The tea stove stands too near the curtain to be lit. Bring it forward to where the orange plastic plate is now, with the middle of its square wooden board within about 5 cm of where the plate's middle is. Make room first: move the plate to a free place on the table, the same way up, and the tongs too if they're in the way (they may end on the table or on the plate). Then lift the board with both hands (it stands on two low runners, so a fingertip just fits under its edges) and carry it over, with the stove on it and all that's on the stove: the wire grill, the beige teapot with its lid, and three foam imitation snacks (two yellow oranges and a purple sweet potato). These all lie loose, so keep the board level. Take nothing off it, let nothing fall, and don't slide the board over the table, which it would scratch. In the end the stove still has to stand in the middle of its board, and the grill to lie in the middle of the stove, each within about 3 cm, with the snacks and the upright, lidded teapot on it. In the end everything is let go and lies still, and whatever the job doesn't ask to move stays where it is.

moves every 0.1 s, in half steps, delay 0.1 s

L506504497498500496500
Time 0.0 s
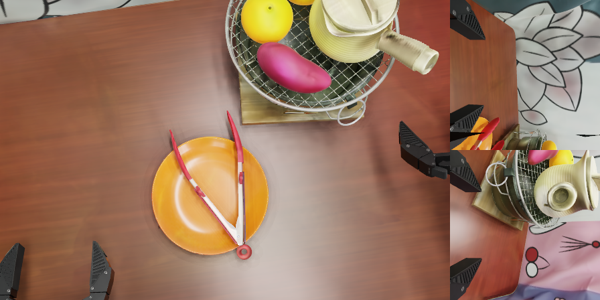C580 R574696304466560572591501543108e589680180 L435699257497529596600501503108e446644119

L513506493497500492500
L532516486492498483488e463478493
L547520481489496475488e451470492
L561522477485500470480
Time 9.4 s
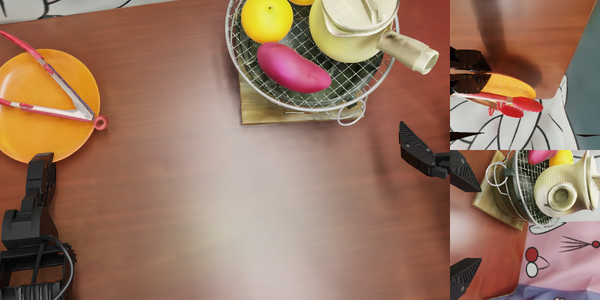C580 R574696304466560572591501543108e589680180 L421717288490554584494416554005e430677147

L482520512500494500496
L489522505
L494524501e483500508
L498526500e479500508
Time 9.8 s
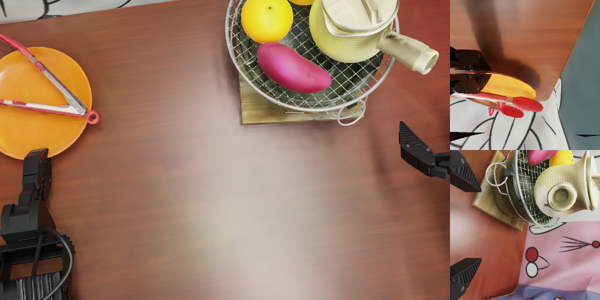C580 R574696304466560572591501543108e589680180 L419720289488553584492416553005e430678149

L500522502
L502522500
L500522500
L500520498
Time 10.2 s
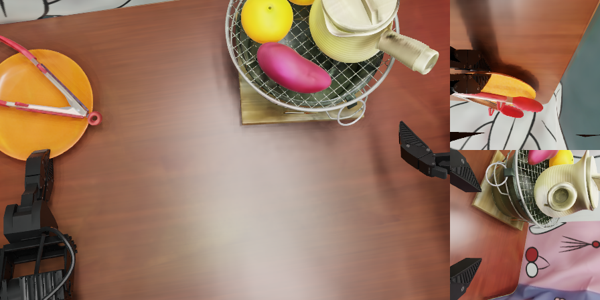C580 R574696304466560572591501543108e589680180 L419723290488554584492416553005e428678150

L500514498
L500508500
L500508500
L500508500
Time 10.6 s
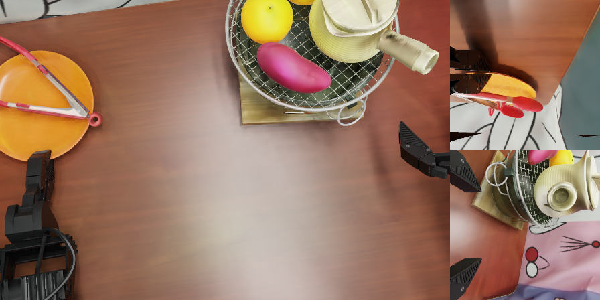C580 R574696304466560572591501543108e589680180 L419724289488554584492416553005e428678150

L500506500
L500506498
L502504498
L502504498
L500504498
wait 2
R498502502500500502500 L500498502498498500515
R498506504498500504500 L500494504498498500515
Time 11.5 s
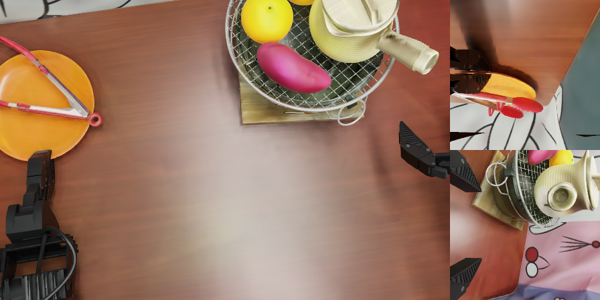C580 R574696304466560572591501542108e589680181 L418725290488554583492416554006e428678150

R493512511495498509491 L505488493500500500513
R490516517494498513491 L508482481502500500506
R489520523492500517483e512506532 L518470468
R487524525490500519487e514506536 L526456467e496474465
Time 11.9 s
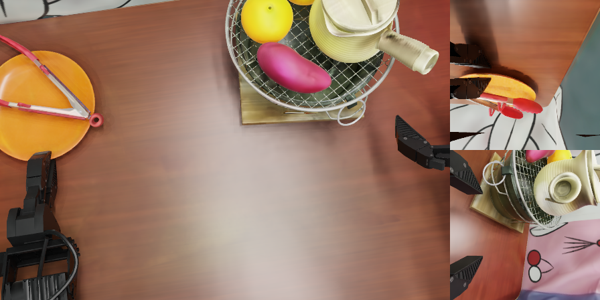C580 R571699307459560569589512543098e589681185 L420723286487554583492416554018e428677148

R497520524492502517483 L544448485502504498500e492484483
R493516521494502517488 L556444507502510500500
R492516517494502517492 L554442517502510500500
R492516517492504519488 L557456527504522500500
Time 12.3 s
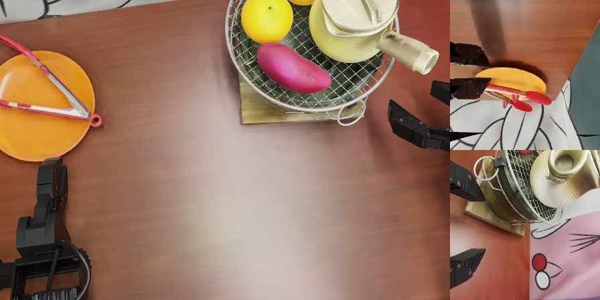C580 R570703310453558566588523542083e589683191 L428716284490555583494417555018e427675146

R492518519489506521490e498506532 L564468536506536501500
R492514519489508523485e496506530 L558478539508540503500
R498514516489510521490 L552482538507538505500
R496510516491510523487 L550492536503538504500
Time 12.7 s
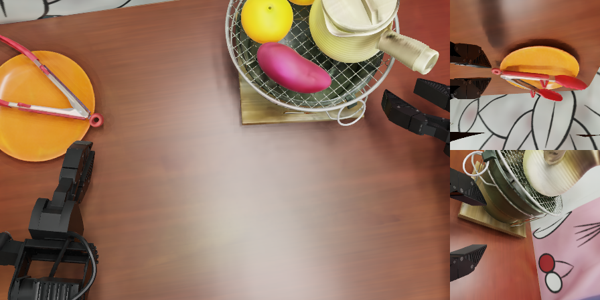C580 R568707314447555564584541535067e586685197 L443711291514553584509415552018e417675153

R494508513491512523491 L552492536503540504500
R497506512489512521488 L550492538505540505508
R497504510491512521491e488504517 L548492538505538505508
R499502510494512517491e495502509 L550492538505538505506
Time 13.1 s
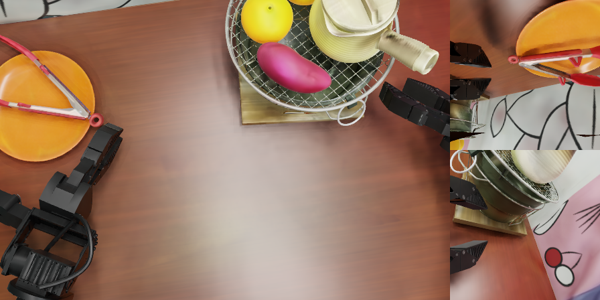C580 R567708315444552564580555526056e581687202 L454711297534552579523415547022e406674163

R506506503492512513494 L554492539505538505500
R500502504492510513493 L554494539505538505500
R499500506494510513495 L554494537505540505500
R499500508494510515492e487504510 L552494538503540504500
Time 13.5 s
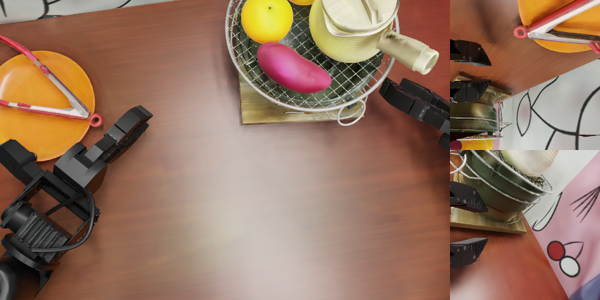C580 R567709316443550566575563517047e579688204 L466710303554551567537414536025e400674177

R500502504497508510494e498500504 L527494527504522502500
R506504501 L504494515
hold
hold
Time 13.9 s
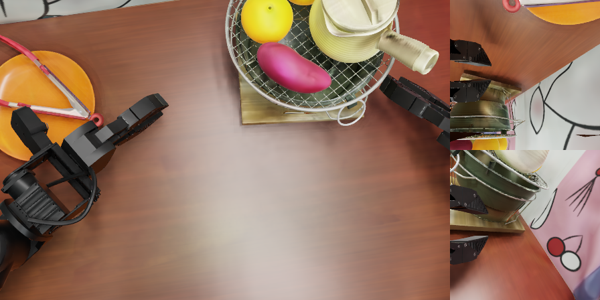C580 R567709317444548567573568513041e578688204 L471710307562550560542414529025e398674188

hold
Re528494487
Re551486474
R505508495e564480467
R502508496e568476468
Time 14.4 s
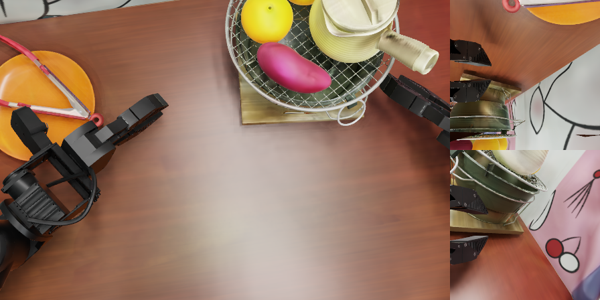C580 R566708317443547568572568514041e583686201 L471710307562550560542414529025e398674188

R508510499e574470469
R512514497494502497500e578464467
R508508497e582458470
R506506499e582452470
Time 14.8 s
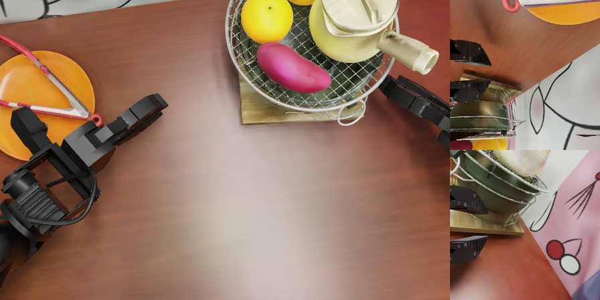C580 R566708317443547567572567515041e593682197 L471710307562550560542414529025e398674188

R502508496e582448472
R500508496e581444476
R500508496e581438481
R500506496e580434487
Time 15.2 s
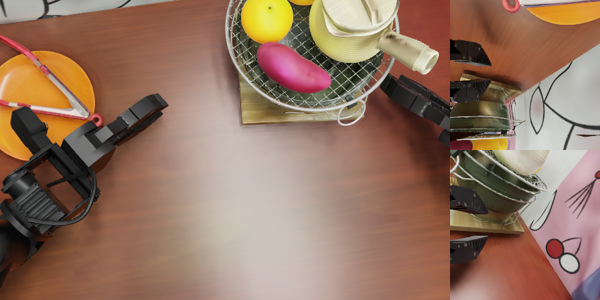C580 R567708317443547567573567514041e607674193 L471710307562550560542414529025e398674188

R500508496e578432491
R500506498e575430499
R500506498e568430504
R500506498
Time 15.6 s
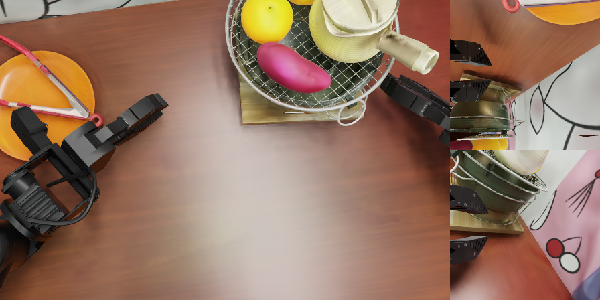C580 R567709317443548567573567514041e616665192 L471710307562550560542414529025e398674188

R500506498
hold
hold
hold
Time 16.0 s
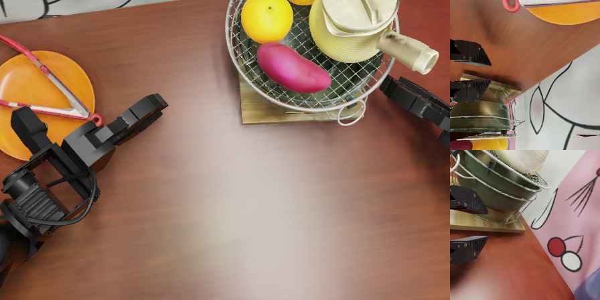C580 R567709317443548567572568513041e620662192 L471710307562550560542414529025e398674188

hold
hold
hold
hold
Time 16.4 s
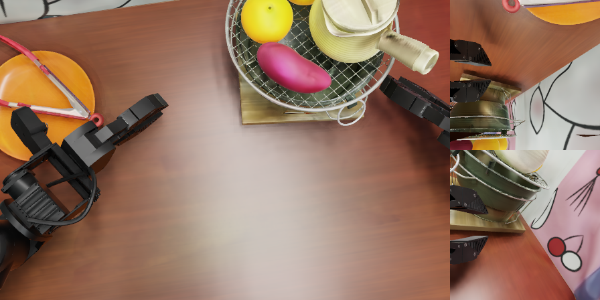C580 R567709317443548567572568513041e621661193 L471710307562550560542414529025e398674188

hold
hold
R500500502500502502500 L507502507500504500500
R500502504500504504500 L515502512500510500500
R497504512497508510500 L529508530500520502500
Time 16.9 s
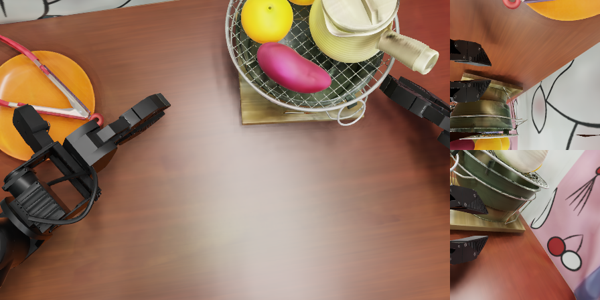C580 R567709317443548567572568512041e621661193 L472709308563550559543414527025e398674191

R496506518494510513500 L541512543500528502500
R497508522492512515487 L546510554502532502500
R497508522492512515487 L540510551502528502500
R496506518494510513490 L531508542502522502500
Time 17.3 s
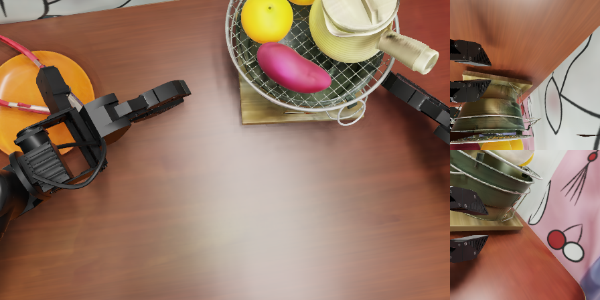C580 R566712321444546569565576502031e618664194 L483711316575551543549414515025e402673209

R496504514497508510500 L524508533500518502500
R499504512497506508500 L521508529500516502500
R499502510497504506500 L517508524500512502500
R499500508499504506500 L514506520500510502500
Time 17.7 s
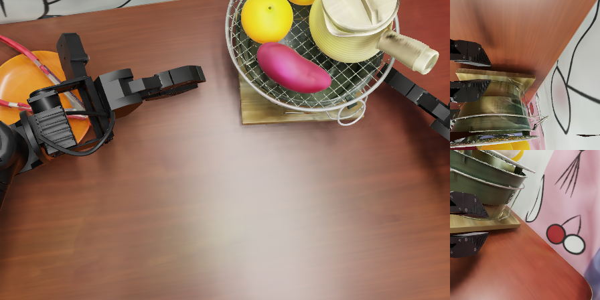C580 R566713323445545570561579498028e617666195 L487712320579551535552415508025e406671222

R497500506 L510506515500508502500
R497500506500502504500 L509504513500506500500
R498498504 L505504509
R500500504500502502500 L503506508498502502500
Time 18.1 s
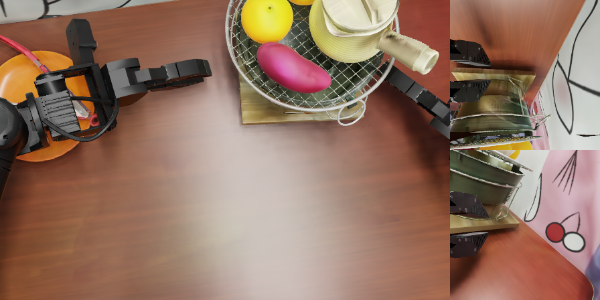C580 R566713324445544571559580496028e616667196 L490712323580551530552415505025e409669229

R500500504500502504500 L505506509498504502500
R500500504 L509504509500504500500
R498500504500502502500 L507504509500504500500
R498498504 L503506504
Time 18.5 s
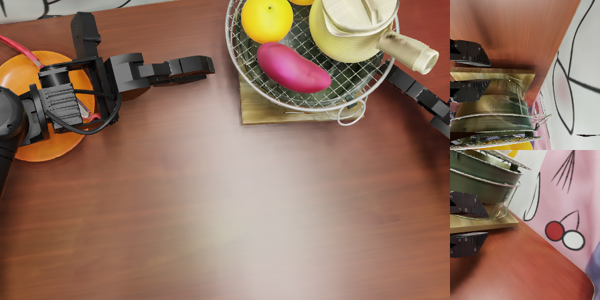C580 R566713324445544571558581495028e616667196 L491713324581552528553415503025e410668231

R498498502 L501504506
R498496502 L500504502
hold
hold
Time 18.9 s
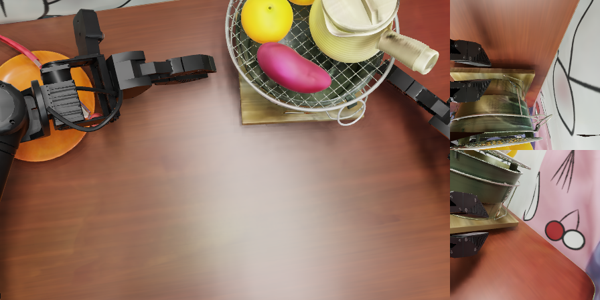C580 R566713324445543571558581495028e615668197 L491713324581552527553415503025e411667233

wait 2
R495506505500498502500 L508510503
R493514511 L515516508
R485526522498492500500 L529528514
R481530528498490500500 L534534518
R489518523500492498500 L525524511
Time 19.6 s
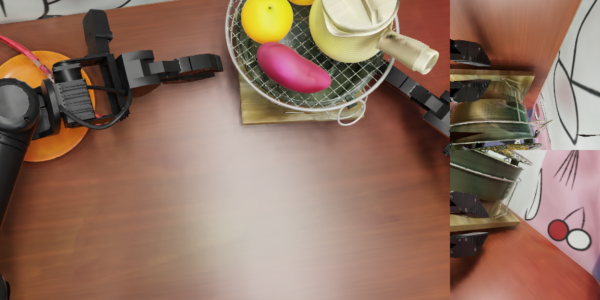C580 R563717328442543569557582497028e615669202 L497718327581552527553415503025e415668235

R488514517500494500500 L521516513
R486514518500494500500 L520516517
R486510512 L521512509
R487504510500496500500 L515508510
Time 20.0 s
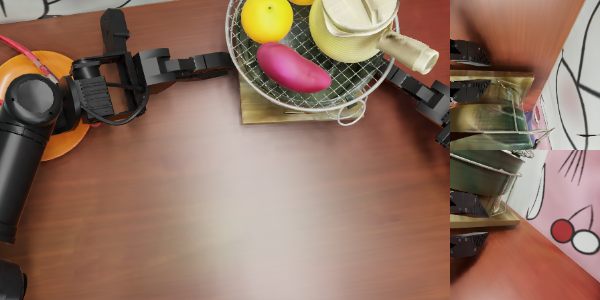C580 R561720331439543567557582499028e614670208 L501721328581552527553415503025e419668238

R487506509500494500500 L515506512
R489504507 L513502508
R491504505500496498500 L509504507
R490504503 L507504507
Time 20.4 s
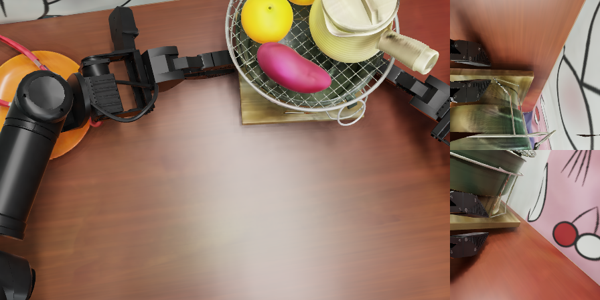C580 R558720333438543565557582500028e614670211 L503722330581552527553415503025e422668240

R489504505500496500500 L511502505
R494504503 L507502505
R496504503500496500500 L507502507
R494504503 L509502507
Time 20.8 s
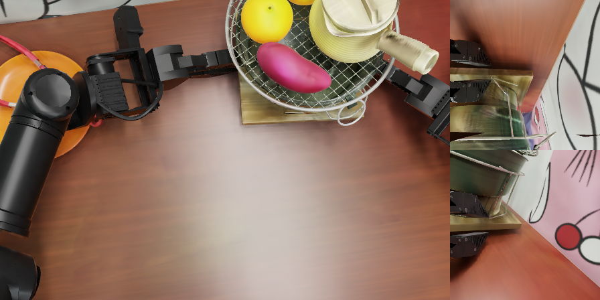C580 R557721333436543564557582502028e613670212 L505723331581552527553415503025e423668241

R492504503500496498500 L509502507
R494502501500498498472 L505502505500500500474
R498502500500498500472 L500502502500500500474
R500502498500498500478 L498502500500500500477
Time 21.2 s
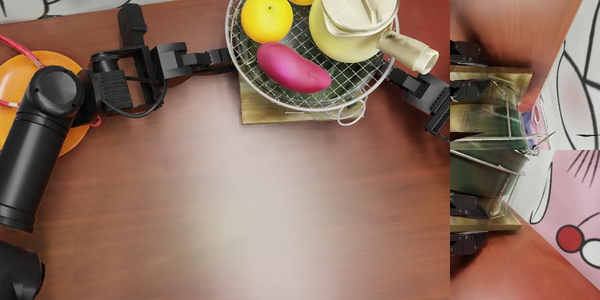C580 R556721334436543563557582503023e613670214 L507723332581551527553415503023e425667242

R498502498498500500478 L498502500500500502477
R498502498498500500478 L498502502500500502477
hold
hold
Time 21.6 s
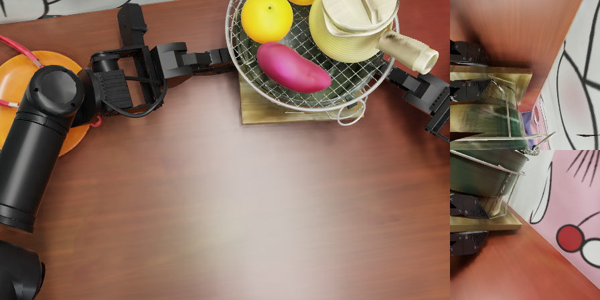C580 R556721334436543563557582502023e613670214 L507723332581552527553415503023e425667242

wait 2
R500498498 L500500500
R500496498 L500496500
R500488500 L500488500
R500480500 L500480500
R500470502 L500472502
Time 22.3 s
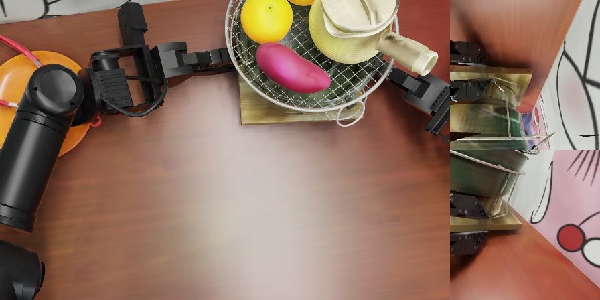C580 R555721333436545562558582501023e613670214 L506723331580553526554416504023e425667242

R501462506 L502462504
R503456510506500501490 L503456506503498494490
R505454513506500503490 L505454509505498495490
R503462512506502503490 L505462509503500494490
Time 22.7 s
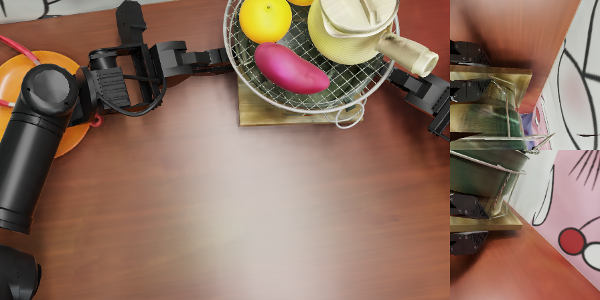C580 R555718332435546561558581501023e614669213 L506720330580555526555417505023e423667241

R502466514506502503490 L505466509503500494490
R502472514506502503490 L503470508503500494490
R504474515 L505474509503498494490
R504474515 L505474509503498494490
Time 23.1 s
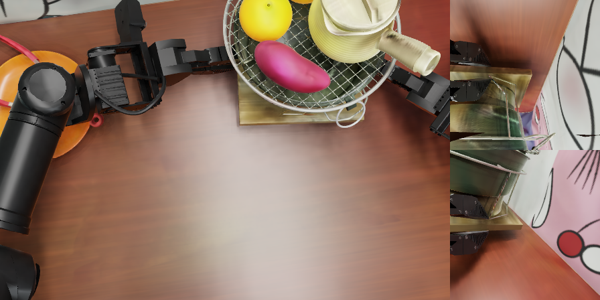C580 R555717332435546561558581501023e615669213 L506719330580555526555417505023e423667241

R502474514 L505474509503500494490
R503474512 L505474509505500495490
R503476512 L503478508503500494490
R503484510 L504486502
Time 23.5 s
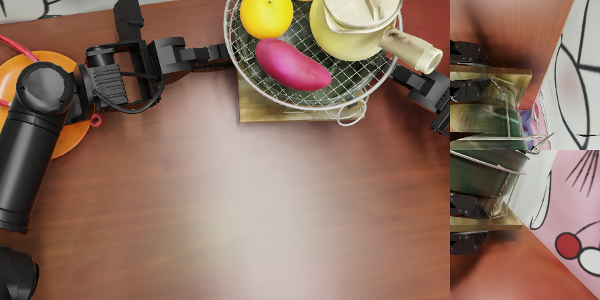C580 R555715333435545562558581502023e615669213 L506716331580553527554416504023e423667241

R501490506 L504492500
R502492504 L504496498
R502494504
R502496502
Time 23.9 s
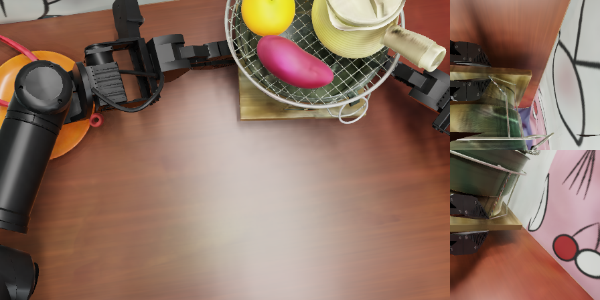C580 R555714333435544562558582502023e615669213 L506715332581552527553415504022e423667241

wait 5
R495500493 L497502494
R491500487 L493502489
R487502476498502500490 L486502480500502500490
R481502470 L483504476500504502490
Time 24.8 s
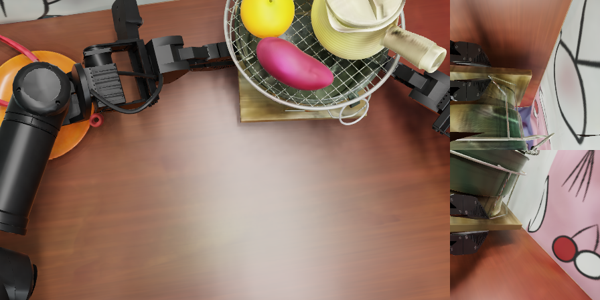C580 R555713332436544563558582502022e615669210 L505715330581552526553415503022e421668239

R475504457500504500490 L476504465500504502490
R470504446500506500490 L471504456502506502490
R464506433498506500490 L466506448500508502490
R464504431498506500490 L466504446500508500490
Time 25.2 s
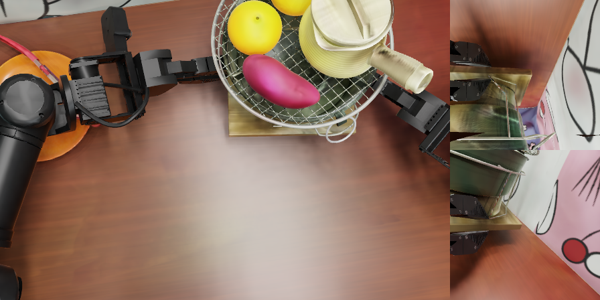C580 R549713322439544566558581500022e612671200 L500715322582552523553415501022e416669235

R472504446500506500490 L475502459
R470504444498506502490 L475504459500504500490
R465504437498506500490 L469502452500506502490
R465504439498504500490 L469502456500506502490
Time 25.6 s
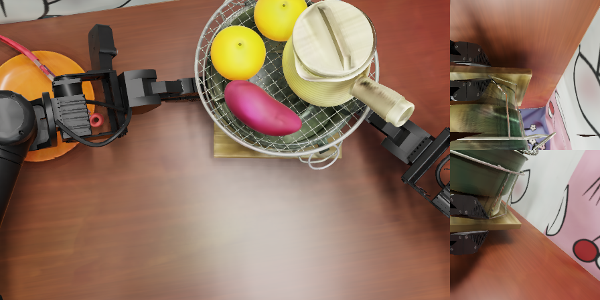C580 R544713312442544569558581498022e608671188 L494715313583552520553415499022e409669229

R465506437498504502490 L469504456500506500490
R462506433498506502490 L468504452500506500490
R463506437 L469504456
R463504437498504500490 L469502456502506502490
